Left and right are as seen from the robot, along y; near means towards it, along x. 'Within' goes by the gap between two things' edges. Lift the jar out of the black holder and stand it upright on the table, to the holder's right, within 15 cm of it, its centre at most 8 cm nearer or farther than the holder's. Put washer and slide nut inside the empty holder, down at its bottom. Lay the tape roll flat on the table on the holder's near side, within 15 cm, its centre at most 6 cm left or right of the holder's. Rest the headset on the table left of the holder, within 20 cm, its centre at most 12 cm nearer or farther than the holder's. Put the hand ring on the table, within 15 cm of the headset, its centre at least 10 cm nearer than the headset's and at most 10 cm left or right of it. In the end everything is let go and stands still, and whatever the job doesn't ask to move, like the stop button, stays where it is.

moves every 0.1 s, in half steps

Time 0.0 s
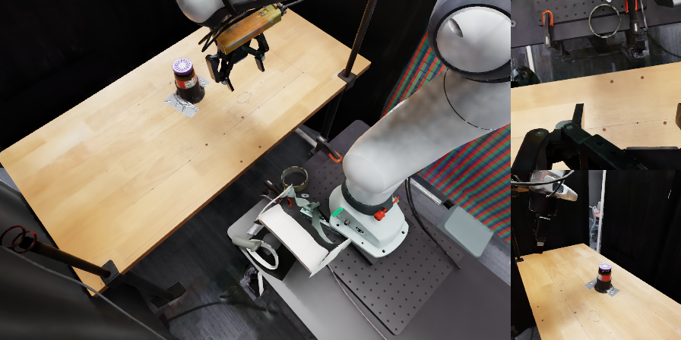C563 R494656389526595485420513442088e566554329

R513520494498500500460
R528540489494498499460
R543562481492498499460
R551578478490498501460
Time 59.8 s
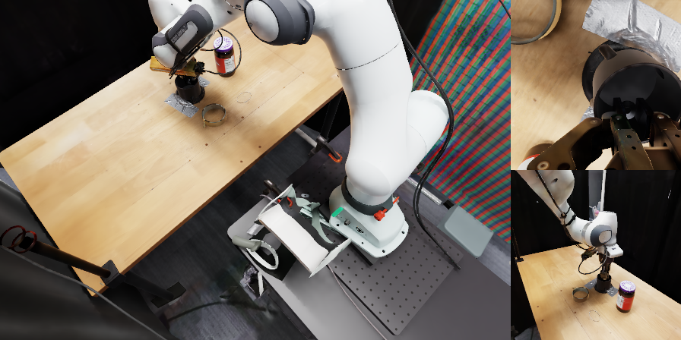C563 R442717446502600508402501518018e518589378

R485526492
R489512495
R492500497
R498494498
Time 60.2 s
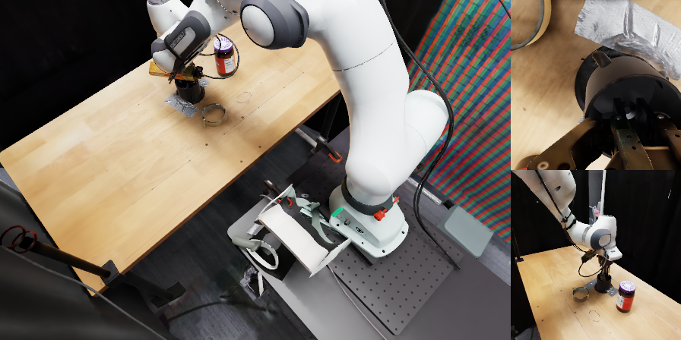C563 R440721445502600508402501518018e517592379

R501492496
R503494494
R505496495
R505496495
R507496495
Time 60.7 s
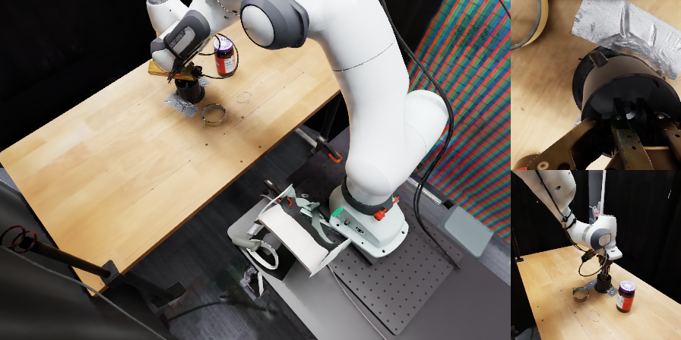C563 R439720445502600508402500518018e517592379

R506496497
R506496497
R506496497
R506496497
R507496495
R507498495
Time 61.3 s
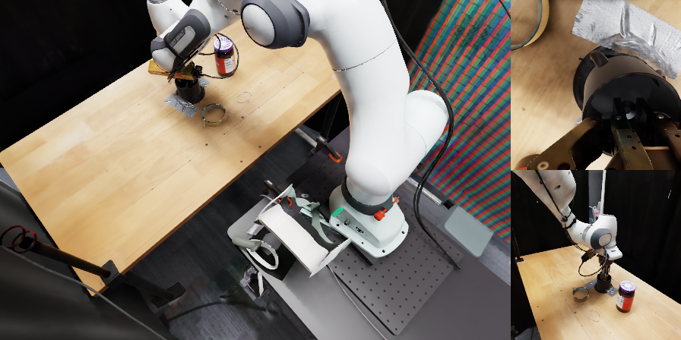C563 R440720445501600508402500518018e517592379

R504498497
hold
hold
hold
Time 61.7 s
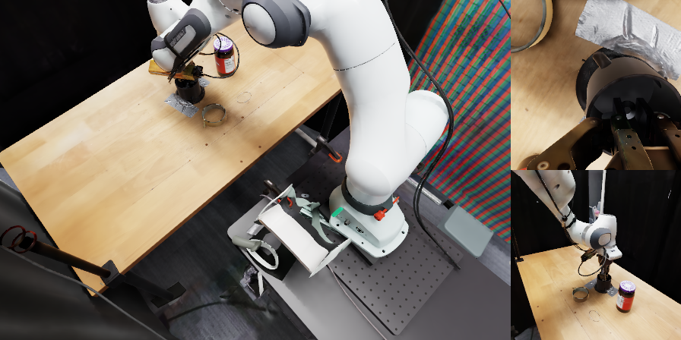C563 R440720445502600507402500518018e517591379

R500502500500500500514
R500502500500500500506
R500500502500500500506
R500500502
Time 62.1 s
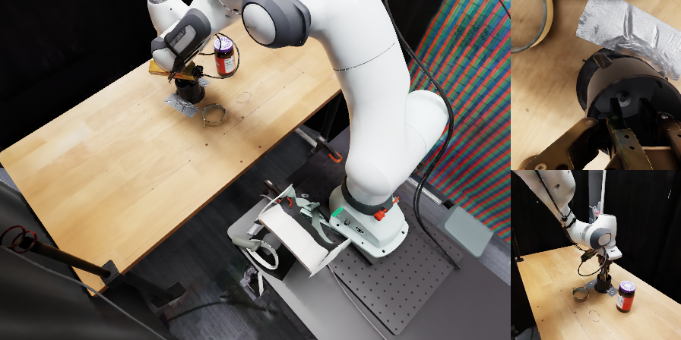C563 R440720445502600507402500518024e517591379

hold
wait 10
R498476500
R498450498
R499418494
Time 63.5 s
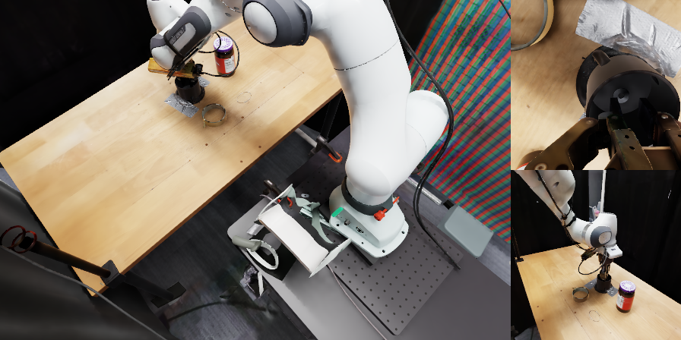C563 R440717445502600507402500518024e518590378

R499396490
R508390473498498498540
R516392458498494498540
R530420435496490498540
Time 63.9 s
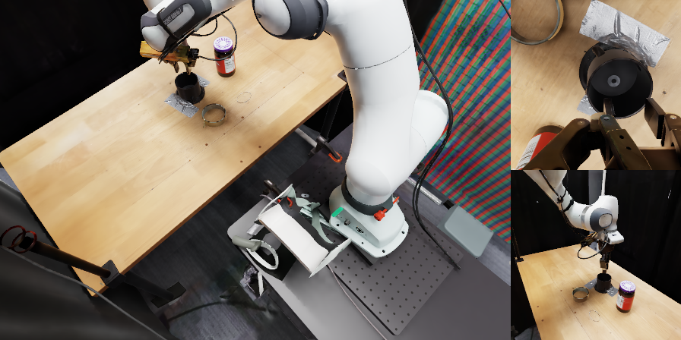C563 R440700443502600507401501517040e523582373

R543446419496486498540
R552464408495484495540
R544482427497488496534
R546482427497488496525
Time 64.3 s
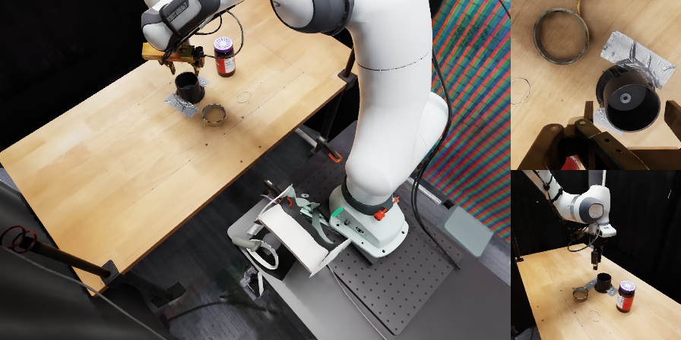C563 R445694432503600504400503509075e528574367

R546482425496488498517
R549480416496486498508
R539482432496488498500
R541478431498488498500
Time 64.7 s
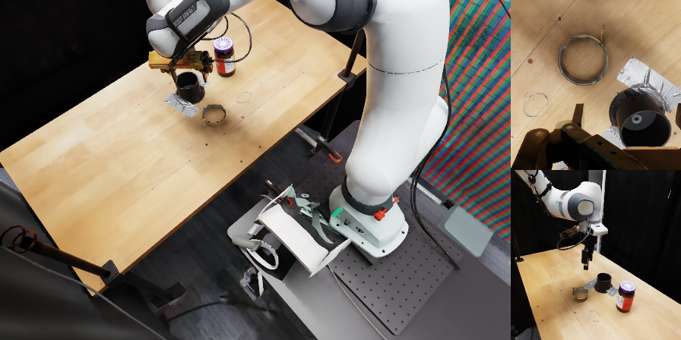C563 R450692422505600502400505503088e533568362

R542476427498486498500
R547476417496484498500
R537480434498488500500
R539476432498488500500
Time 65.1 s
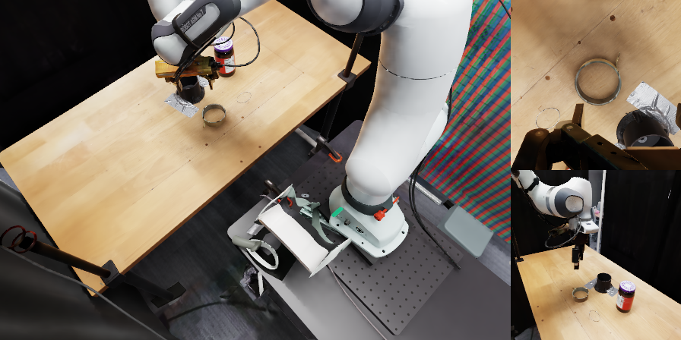C563 R456690412506600500400506495088e538564357

R541476429496488498500
R545474419496486498500
R534478436498488498500
R535476432498488500500
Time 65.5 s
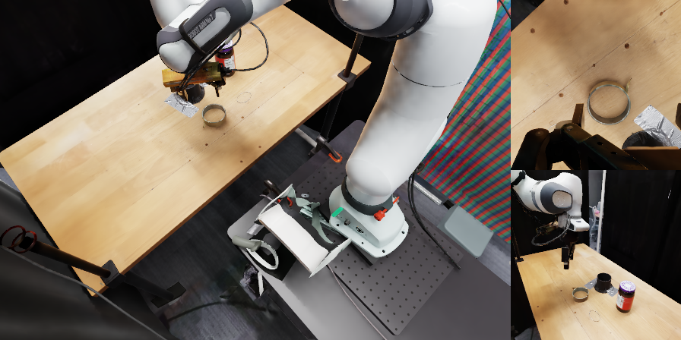C563 R461687401508600498401508488088e544560351

R537474428498486500500
R543472419496486499500
R532476438498488500500
R534474436500488500500
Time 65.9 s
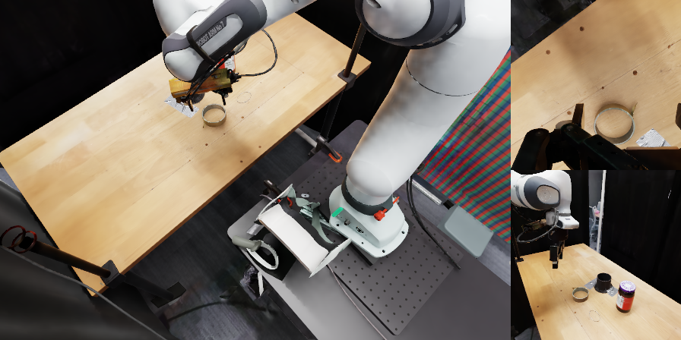C563 R467684391510599496402509481088e549557344

R537474432498488500500
R540472420498486498500
R530476437500488500500
R530474435500488500500
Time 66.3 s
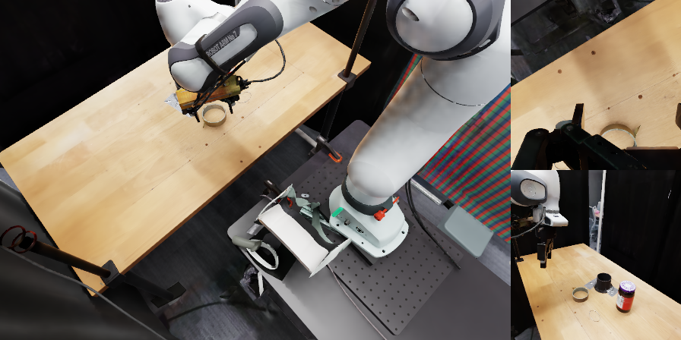C563 R472682381512599494404510474088e556555338

R535472432498486500500
R540470422496486499500
R530474441498488502500
R530474439500488502500
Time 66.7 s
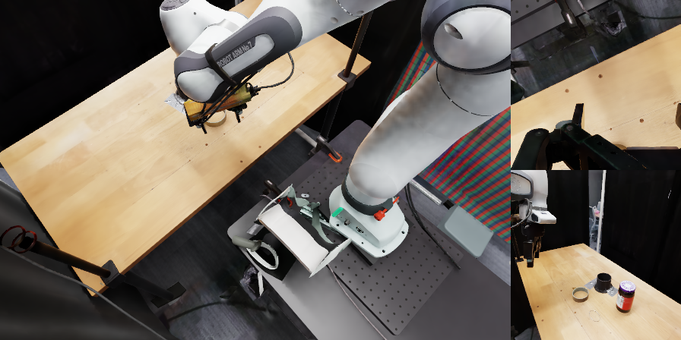C563 R477680372514599492406511468088e561554333

R533472434500486500500
R536472422498484500500
R526476439500488502500
R528474439500488502500
